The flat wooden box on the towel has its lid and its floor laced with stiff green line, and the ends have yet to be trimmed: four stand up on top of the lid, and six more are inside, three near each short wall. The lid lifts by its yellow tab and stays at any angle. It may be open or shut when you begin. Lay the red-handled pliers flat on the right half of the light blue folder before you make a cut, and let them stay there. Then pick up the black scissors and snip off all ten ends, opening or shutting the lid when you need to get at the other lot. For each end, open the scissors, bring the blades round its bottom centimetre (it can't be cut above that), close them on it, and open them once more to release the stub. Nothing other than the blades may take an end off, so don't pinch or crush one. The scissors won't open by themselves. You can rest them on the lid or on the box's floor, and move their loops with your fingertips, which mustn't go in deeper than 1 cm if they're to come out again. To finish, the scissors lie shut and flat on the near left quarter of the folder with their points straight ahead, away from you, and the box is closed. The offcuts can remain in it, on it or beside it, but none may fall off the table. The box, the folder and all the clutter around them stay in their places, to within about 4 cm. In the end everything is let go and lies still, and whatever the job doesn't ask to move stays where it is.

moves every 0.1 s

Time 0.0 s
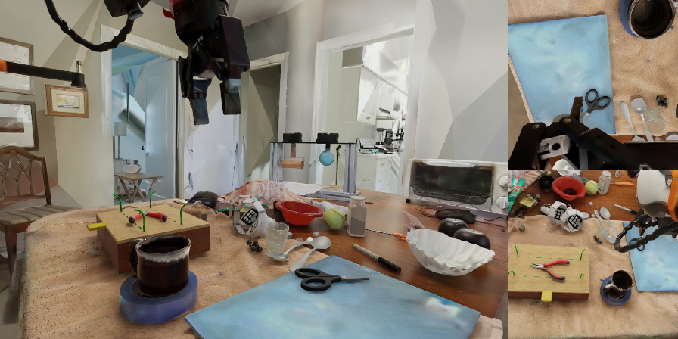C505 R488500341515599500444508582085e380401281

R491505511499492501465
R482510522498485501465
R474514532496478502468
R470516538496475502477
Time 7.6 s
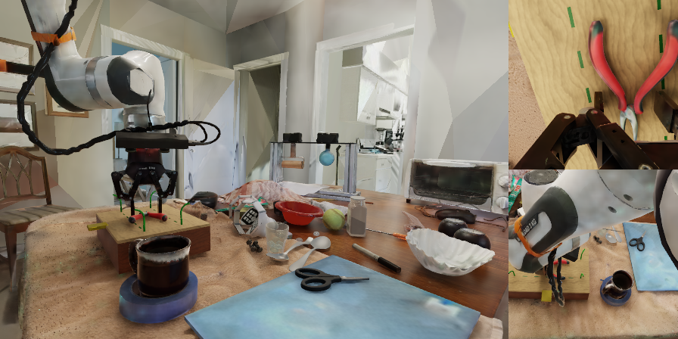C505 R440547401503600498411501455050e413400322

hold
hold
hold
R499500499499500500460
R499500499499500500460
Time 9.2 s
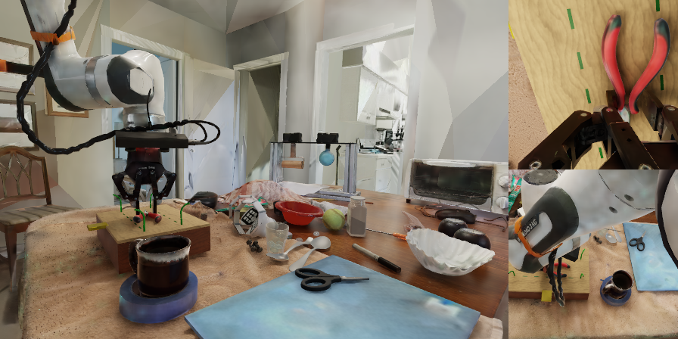C505 R440546400503600497411501454028e413400321

R499469501
R505451497500503501490
R511437495501505501490
R521444489502509501490
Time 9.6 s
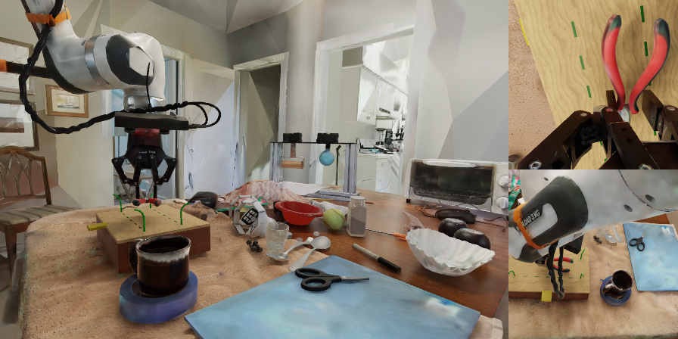C505 R441535398504600495410501457028e410397313

R531456483503511501490
R537470477503512502490
R528485481503509502490
R528493480503509503490
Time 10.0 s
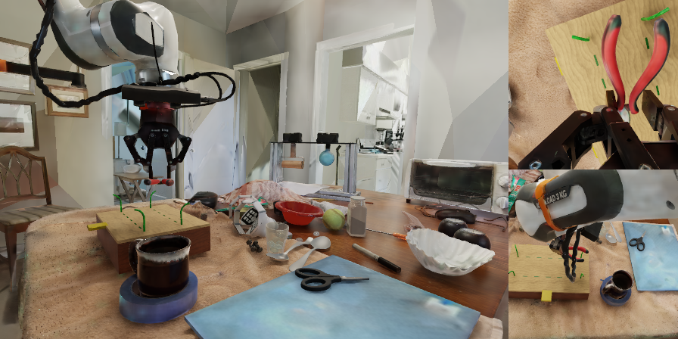C505 R451526392504600496405503468028e406396304

R529497480503508503490
R534497477503509503490
R529497482503507502490
R531497481503507502490
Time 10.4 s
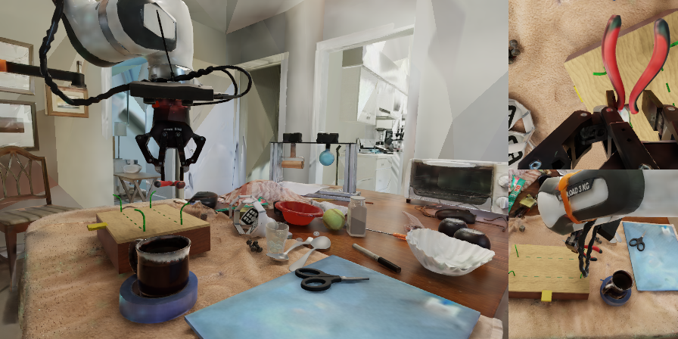C505 R460525385503600497403502477028e407396302

R532497480503507502490
R537498477503508502490
R531498481503506501490
R533498481503507501490
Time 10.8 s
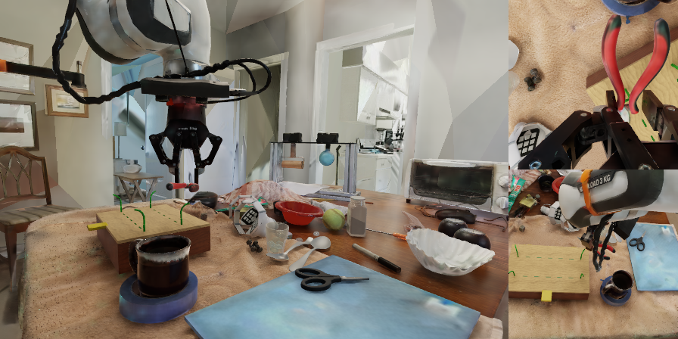C505 R470525378502600497401501487028e408396300

R535498480503507501490
R540498478503508501490
R535497483503506500490
R538497483502506500490
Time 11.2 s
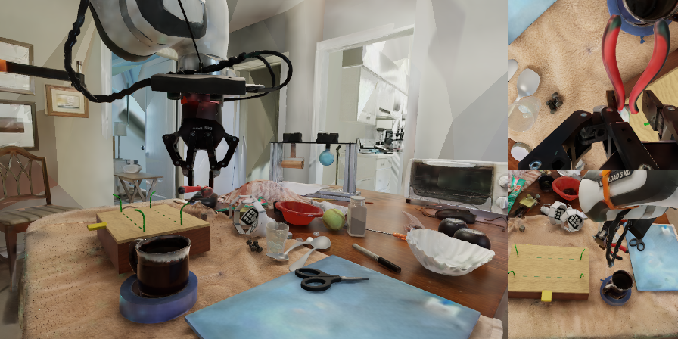C505 R478525371501600498400501497028e409396299

R540497484502507500490
R545498481502508500490
R540499484502506500490
R542501483501506501490
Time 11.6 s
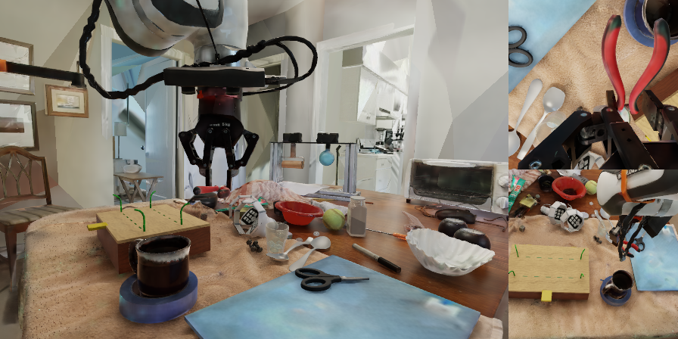C505 R487524364501600499400501506028e410396299

R544502482501506501490
R548503480501507501490
R541503484501506501490
R542503483501506501490
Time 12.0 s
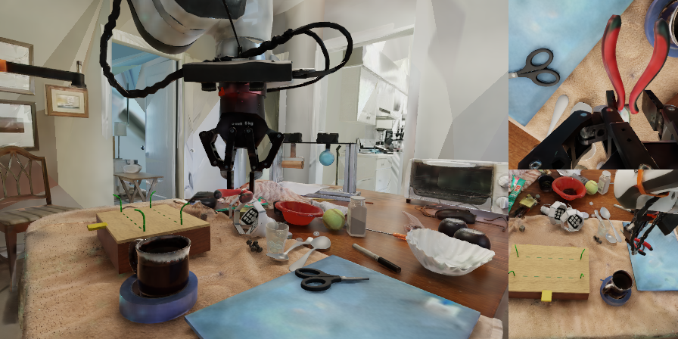C505 R497524357501600499401501515028e413396300

R543503483501507502490
R547502480502508502490
R541502484502506502490
R543503483502507501490
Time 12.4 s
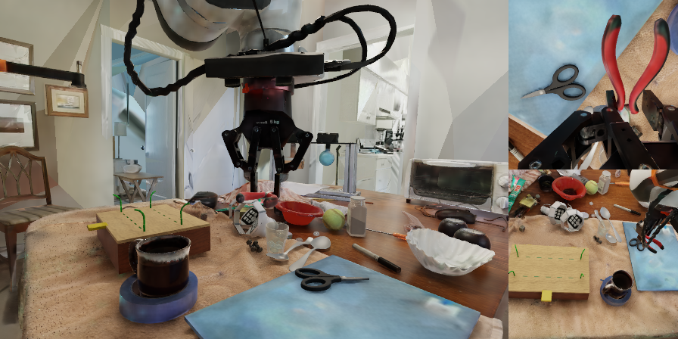C505 R507524350501600499403501523028e417397302

R544503482502507501490
R548503480502508502490
R541503484502506502490
R543505482501507502490
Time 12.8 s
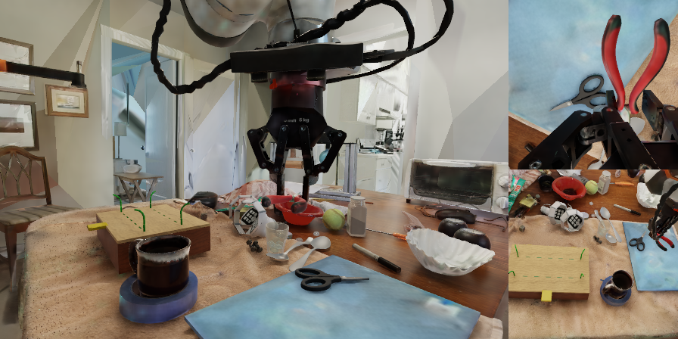C505 R516524344500600500405500532028e421398304

R545507481501508501490
R549508478501509501490
R542508483502507501490
R542515483502508501490
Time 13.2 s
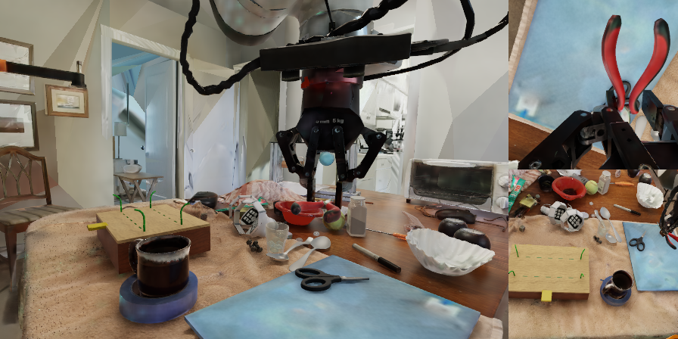C505 R526525337500600500409500542028e427400306

R542522483502509501490
R545528481501510501490
R539525485501507501490
R536533488501507500490
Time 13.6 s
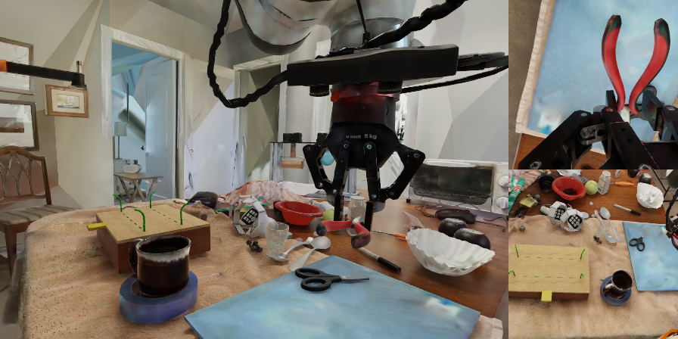C505 R533530332497600500414498551028e434403310

R532540491502508500490
R532547492502509499490
R529541493501507499490
R527540495501506498490
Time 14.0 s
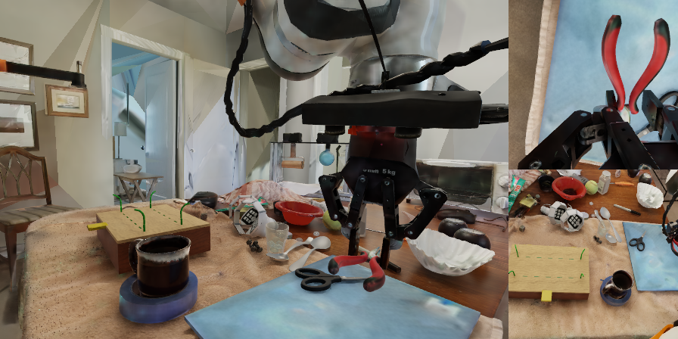C505 R537540329496600501419496558028e442408314

R524537498501505498490
R522534499502504497490
R520531499502504497490
R519525499502503497490
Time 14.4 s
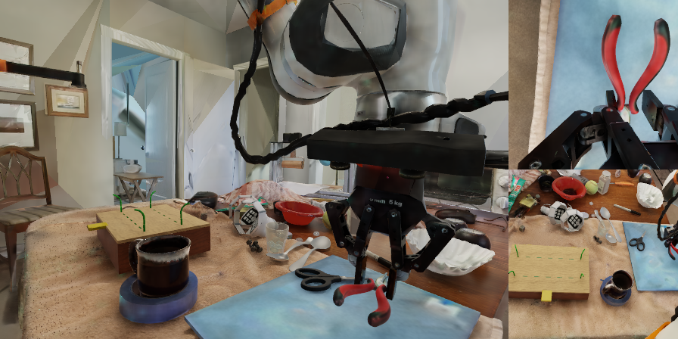C505 R539548328496600501422496562028e447412316

R518521500502502498490
R517518500502501498490
R516517501502500497490
R516518501502500497490
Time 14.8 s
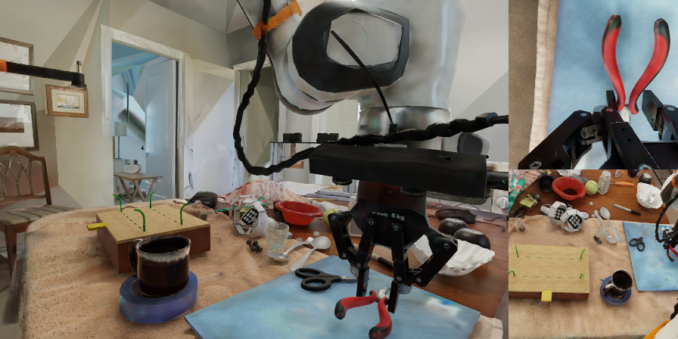C505 R539552328495600501422496563028e449413317

R515518500502500497490
R514519500501500497490
R514516499501500497490
R514513500502500497490
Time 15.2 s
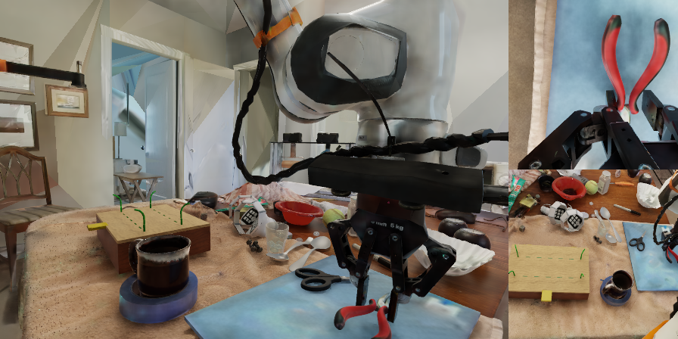C505 R539554328496600500423496563028e451415318

R514510500502500497490
R514509500502499497490
R514508500502499497490
R514508500502499498490
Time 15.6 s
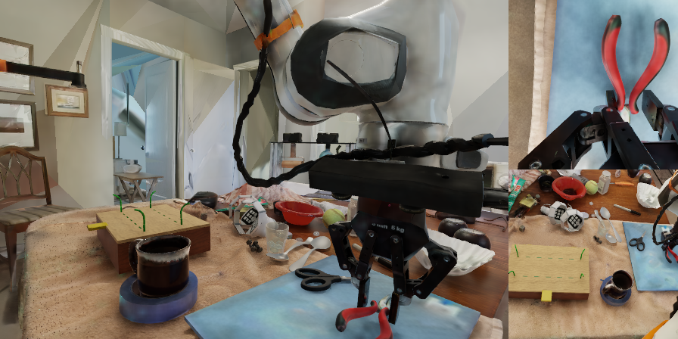C505 R540555329496600501423497564028e451415318

R512508499
R509506499
R505504499
R502501501
